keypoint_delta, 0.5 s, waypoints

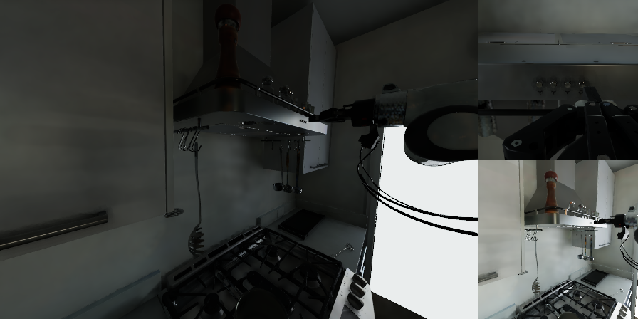R 252 -101 531, -72 0 70, -70 0 -72, 0. Camera 677, 0 9 100, 100 -2 0

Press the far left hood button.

R487497513501499501501499501
